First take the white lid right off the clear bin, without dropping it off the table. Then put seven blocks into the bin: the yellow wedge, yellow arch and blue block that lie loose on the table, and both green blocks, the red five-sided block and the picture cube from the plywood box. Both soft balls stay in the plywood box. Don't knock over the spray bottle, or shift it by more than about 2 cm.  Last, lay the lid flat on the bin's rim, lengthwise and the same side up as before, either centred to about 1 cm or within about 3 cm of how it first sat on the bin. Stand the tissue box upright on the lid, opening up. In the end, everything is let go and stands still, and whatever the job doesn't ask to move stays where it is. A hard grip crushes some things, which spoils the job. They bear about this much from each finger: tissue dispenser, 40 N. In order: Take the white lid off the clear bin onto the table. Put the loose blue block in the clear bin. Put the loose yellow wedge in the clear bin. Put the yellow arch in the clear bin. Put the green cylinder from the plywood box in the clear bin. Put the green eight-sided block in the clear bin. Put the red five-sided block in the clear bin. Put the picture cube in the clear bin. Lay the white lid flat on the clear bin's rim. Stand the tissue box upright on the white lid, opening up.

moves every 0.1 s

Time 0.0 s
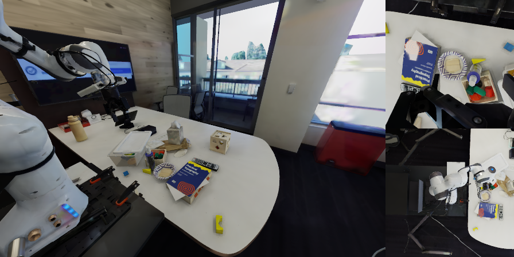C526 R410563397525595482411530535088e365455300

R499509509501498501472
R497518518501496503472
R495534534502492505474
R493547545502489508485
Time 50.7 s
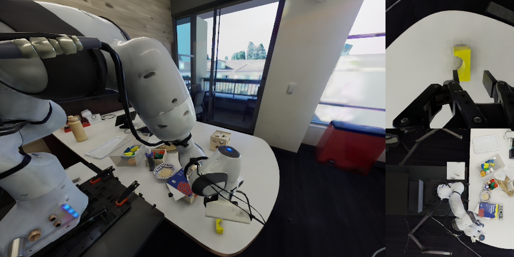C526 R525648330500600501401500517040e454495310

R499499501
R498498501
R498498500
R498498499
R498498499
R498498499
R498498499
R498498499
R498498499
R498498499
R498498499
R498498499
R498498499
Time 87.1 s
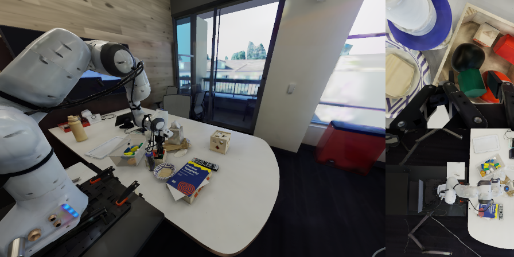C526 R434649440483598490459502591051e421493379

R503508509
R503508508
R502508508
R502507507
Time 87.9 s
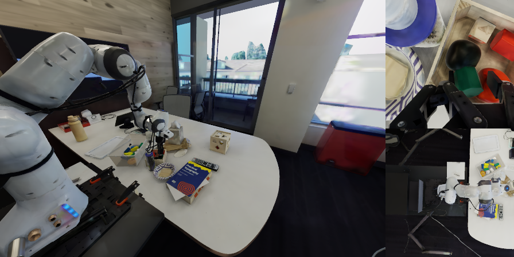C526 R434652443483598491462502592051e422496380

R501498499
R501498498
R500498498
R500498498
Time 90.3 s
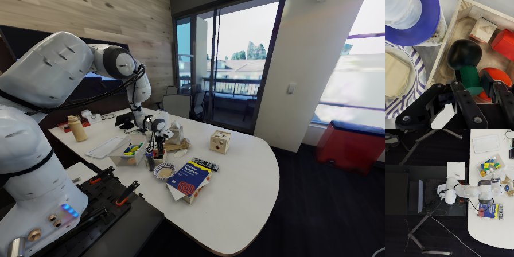C526 R435651442484598491461502592034e421494379

R500500500500500500487
R500500500500500500487
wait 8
R498488500
R496475499
R495456499501496500490
R494441498502491499490
R490426501505482498490
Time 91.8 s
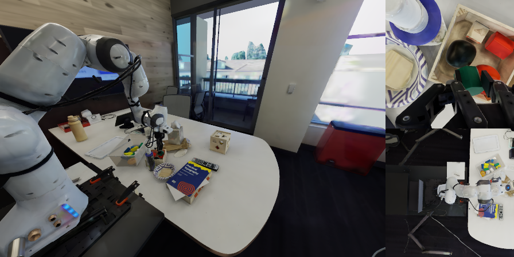C526 R434641443485599491458502591034e419487376

R486416503508473497490
R468428517510468497490
R452442528510467496490
R437467540509468496490
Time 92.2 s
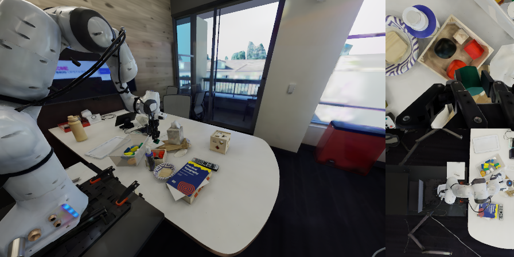C526 R426619450491600498435496576034e412475368

R430486548509469496490
R428498555509470497490
R429503561510471497490
R432505568511471497490
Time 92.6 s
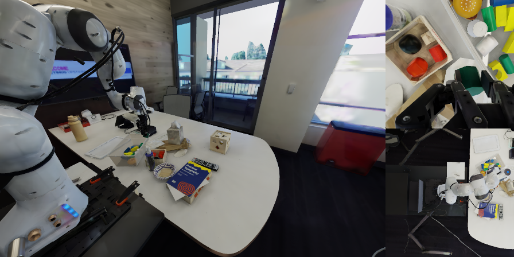C526 R403615462496600503416495553034e404474371

R433508572511471498490
R432512574511471498490
R432516575511471498490
R437534571512468498490
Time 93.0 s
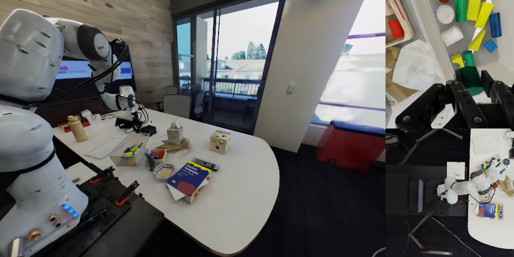C526 R383616478498599511404495527034e398480379

R443552566513465497490
R462575551513466497490
R479592538512467497490
R492591527510472497490
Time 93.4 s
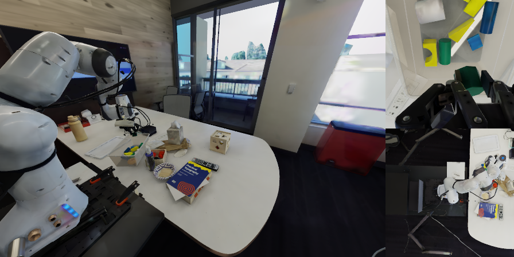C526 R371633488496598520400497495034e395495390

R498584522510476498490
R499563521508483498490
R498545520507488498490
R497532519505492498490
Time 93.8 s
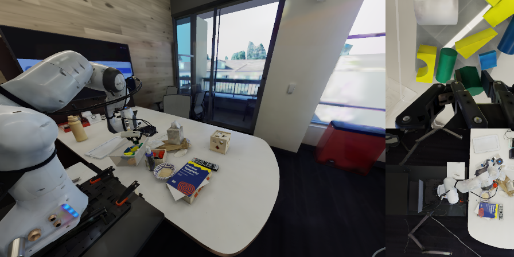C526 R372651488493597523402498480034e397509396

R496526518505494499490
R496519516504496499490
R497514515504497499490
R498511513503497499490
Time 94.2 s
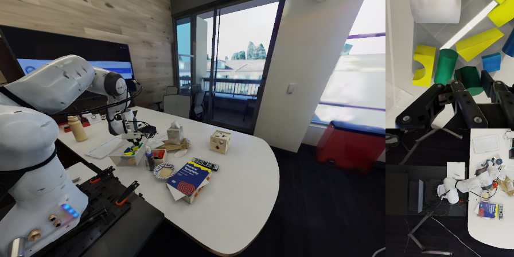C526 R371655490493597524402498478034e396513397

R498508513503497499490
R498508512503497499514
R498508511503497499506
R498508509503497499506
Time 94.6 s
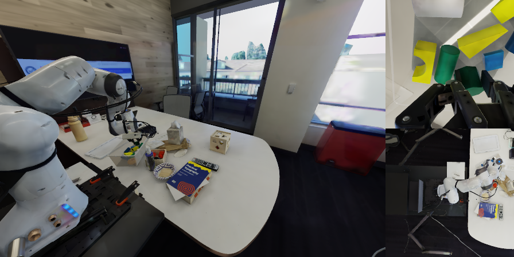C526 R371655491493597525403500477037e396514397

R498507506502498500506
R499504503
R500502501
R501501499
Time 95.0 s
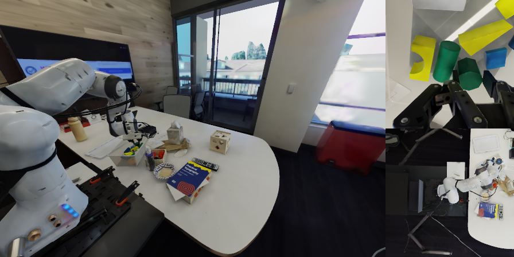C526 R371656493493596527403500475040e395516398

R501501499
R501501498
R501501498
R501501498
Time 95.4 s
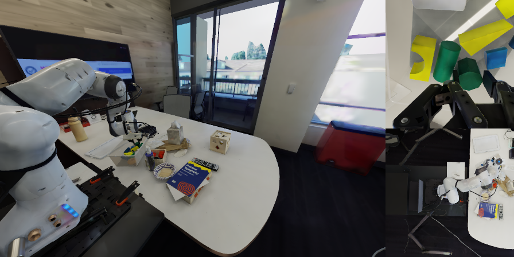C526 R371656493493596527403500475040e395516398

R501501498
R501501498
R500501498
R500501498
R500501498
R500501498
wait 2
R501488497
R501475496
R501451495497503502500
R500428495495505504500
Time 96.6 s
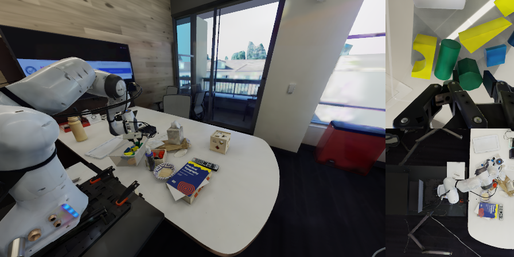C526 R371653494492596527403498477040e396513397

R509410487491507506507
R519402478489508507507
R539421460488508507505
R556444444488507507500
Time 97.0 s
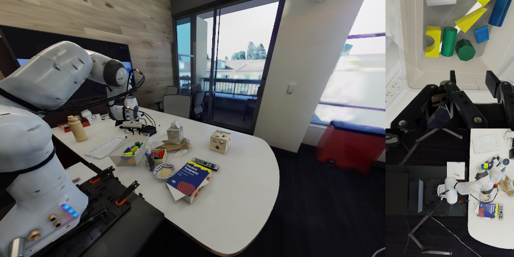C526 R377631492486597520402488487047e406499389

R566471433489506507500
R569487430489506507500
R567494431490506507492
R564495435490506507492
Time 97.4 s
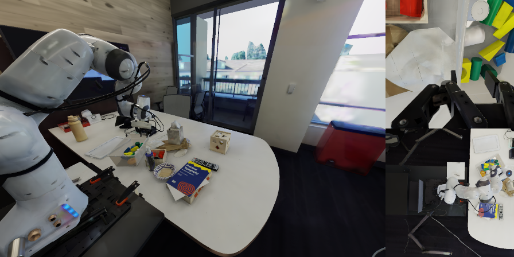C526 R400630474479597511402479497042e421492378

R561499439490506507493
R560503442490506507500
R549519453490507507500
R537534463491507507500
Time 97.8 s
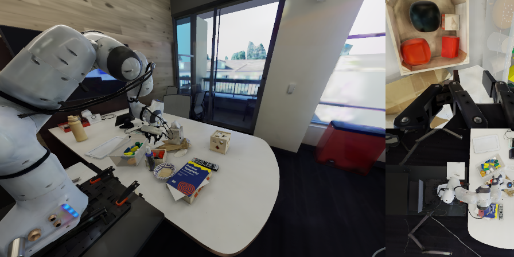C526 R420635457472596504404472507038e432493370

R519539479492506506500
R506540492494504505500
R500525503496502504500
R500510508
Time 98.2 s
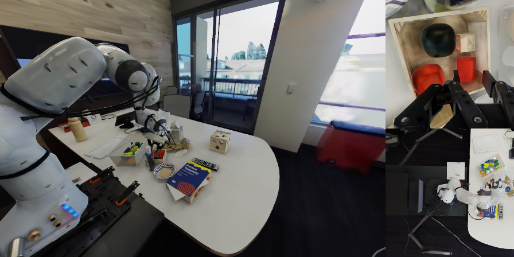C526 R422647451467594500407467513038e437501370

R502499509
R503492509
R503490507
R502491506
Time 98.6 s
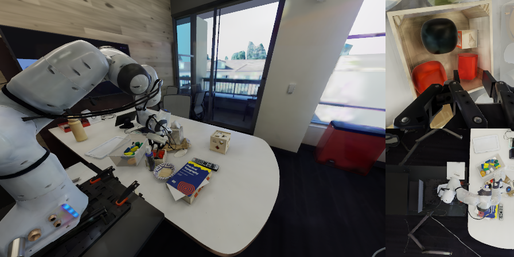C526 R423648453466594500407466514038e437503371

R500493502
R500495499
R500497497
R501498497
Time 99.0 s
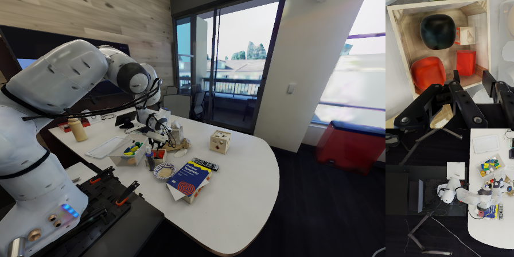C526 R423646454467594499407467513038e437502372

R501500497
R500500497
R500500497
R500500497
R500500497
R500500497
R500500498
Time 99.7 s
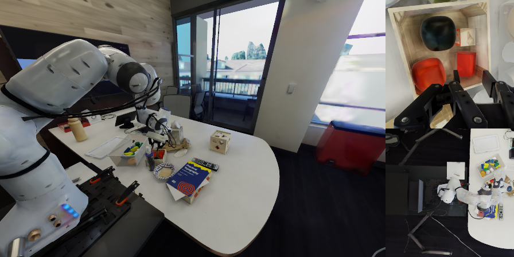C526 R423646454467594499407467513038e436502372

hold
hold
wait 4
R498511502
R495519503
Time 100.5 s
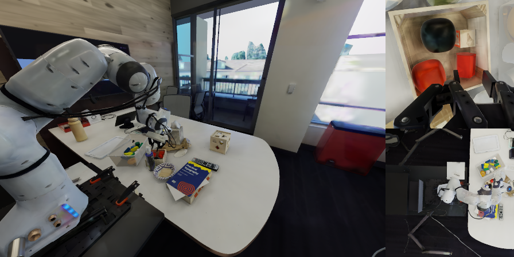C526 R423646453467594498407467514038e436502372

R495520504
R493525506
R492526507
R493526508
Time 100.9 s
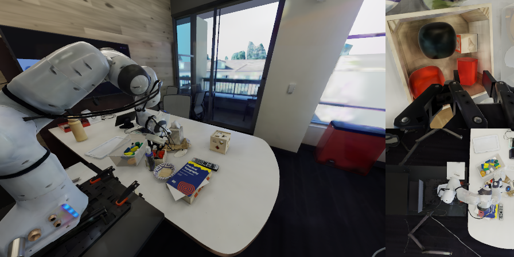C526 R421651452466594498407467514038e437504373

R495523509
R496521510
R497519510
R498519510
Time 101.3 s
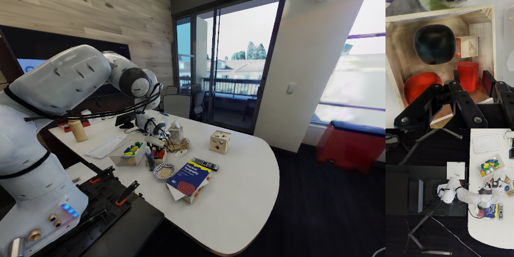C526 R419654451466594498407466514038e436506374

R498519510
R498519510
R499517510
R499514511
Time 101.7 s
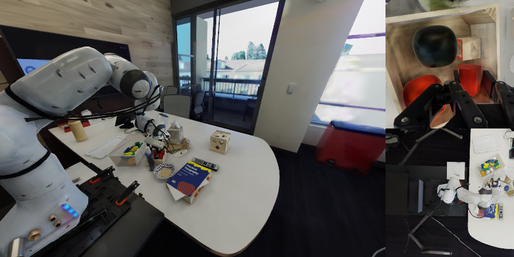C526 R419656451466594498407466514038e436507375

R499512511
R499511511
R499511510
R499511510
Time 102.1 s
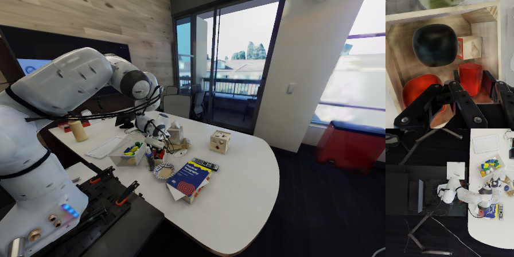C526 R419657451466594498407467514038e436508375

R499510509
R500508507
R500505504
R501502502
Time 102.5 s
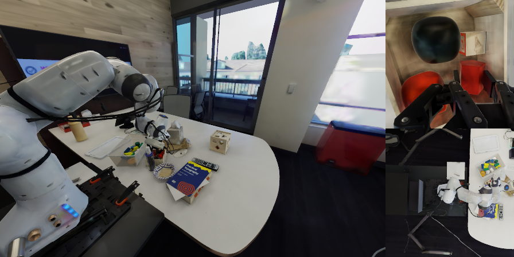C526 R418659453467594499406467513038e436510376

hold
hold
R501501501500500500481
R501501501500500500481
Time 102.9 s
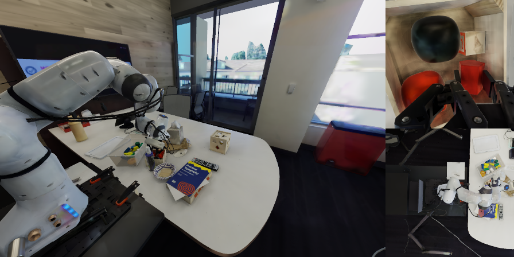C526 R418659454467594499406467513034e436510376

R501502500500500500483
R503503498500501500487
R503503498500501500487
R503503498500501500487
R503503498
R503503498
R503503498
R503503498
R503503498
R503503498
R503502498
R503503498
R503503498
R503503498
R503502498
R503502498
R506492494
R509481491
R511464489500498500490
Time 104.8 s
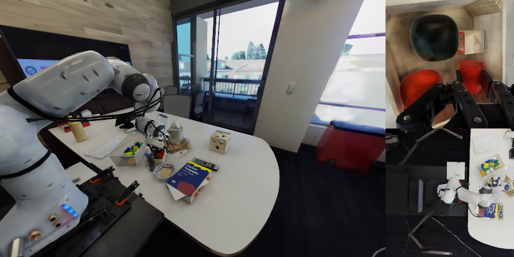C526 R419658454467594499406467513032e436509376

R512448486500495500490
R508426485500489501490
R503410482499484501490
R489404477499478501490
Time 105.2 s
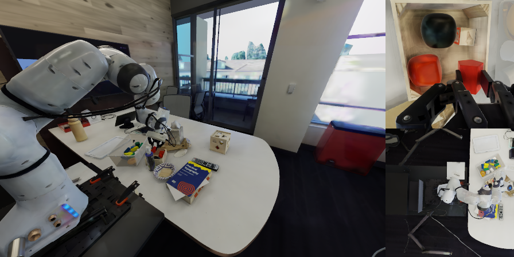C526 R422642456467594499406467506032e435500372

R477405473499473501490
R452429465499472501490
R435453460499472501490
R422480456498474501490
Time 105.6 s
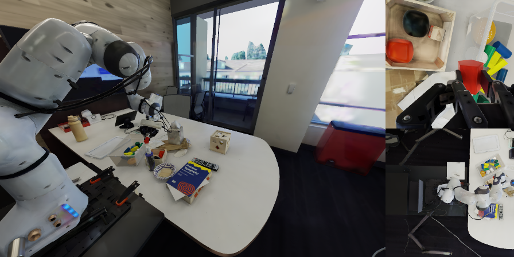C526 R408623454468594492407467483032e430487367

R419497455498475501490
R421506458499476500490
R423508463501477500490
R426513466501478500490
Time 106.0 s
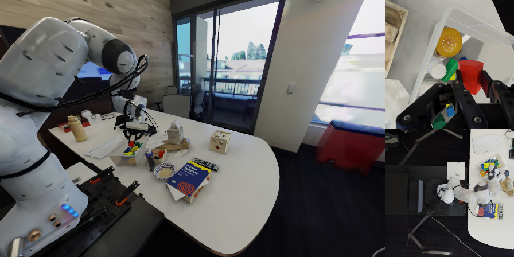C526 R382626446469594484414465463032e423486372

R428518469502478500490
R444535474502477500490
R459552479502476501490
R480558485501479501490
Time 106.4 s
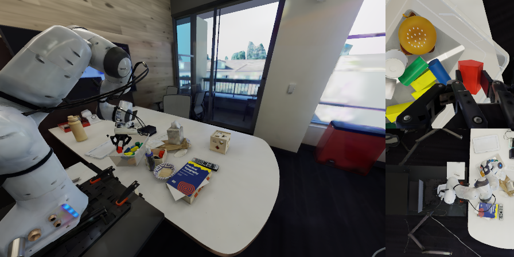C526 R363636439474594479424467444032e417490379

R494557492501483502490
R502544498501488502490
R505531501501492502490
R505521502501495502490
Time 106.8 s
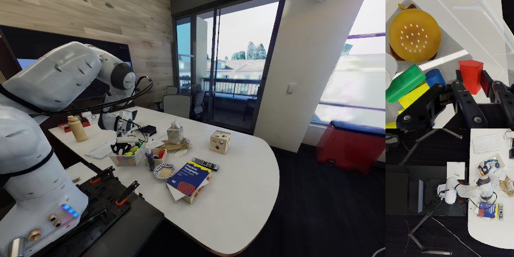C526 R362651437476594476430466437032e416501386

R504515502501496501490
R503508501501497501490
R503503500501497501490
R502499500501497501490
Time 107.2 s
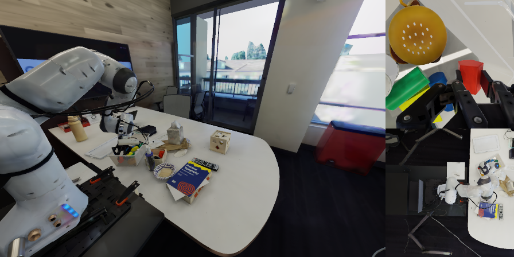C526 R362655438475594476430466437032e416504388

R503496499501497501490
R503496499501497500514
R503496498501497500508
R503496498501497500508
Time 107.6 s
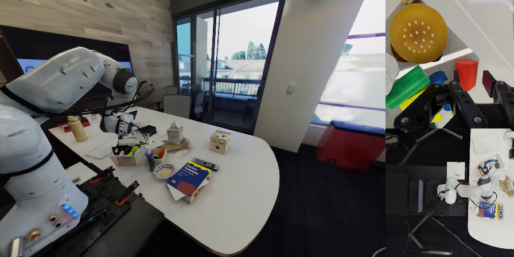C526 R362655438475594476431466436039e416505388

R503496498
R503496498
R503496498
R502496497
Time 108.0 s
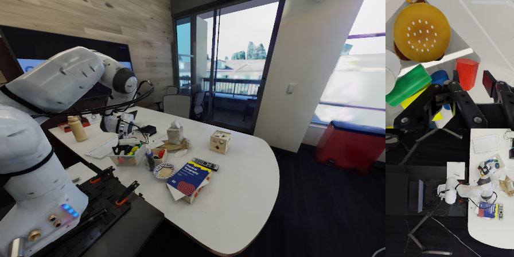C526 R363655439476594477433466434039e416504388

R501497496
R500498496
R500498496
R499499498
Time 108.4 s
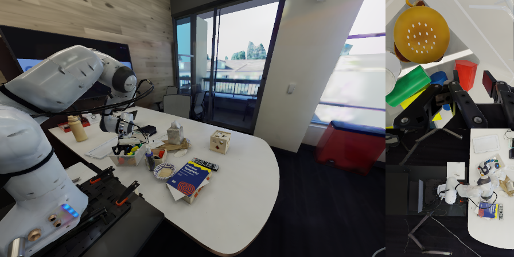C526 R363654438476594476433467434039e416503387

hold
hold
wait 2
R500489502
R501477503
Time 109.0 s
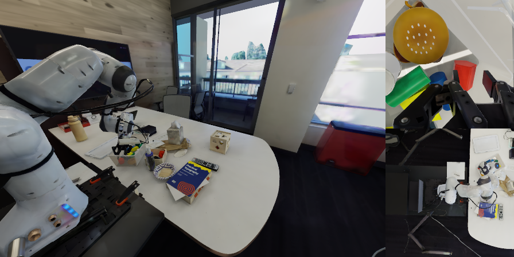C526 R363653438476594477432467434039e416502387

R502456503
R501438500
R510425497498499500510
R519418494498498500510
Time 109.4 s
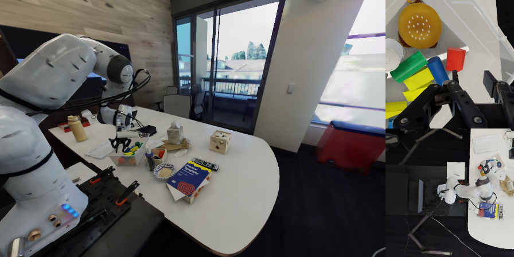C526 R363638441475594478432467435045e416493382

R544436494500488498508
R565457495503479497500
R579481497504474497500
R584497499505472497500
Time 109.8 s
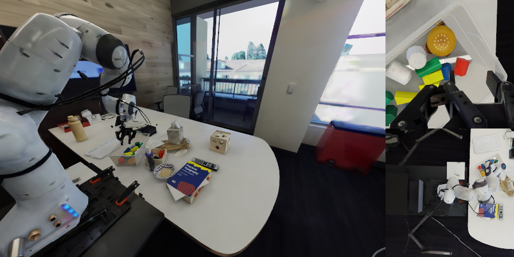C526 R380625441482596478443472423050e418482372

R585506501505472497500
R586509504505472496500
R583515507506471496500
R581521511506470496500
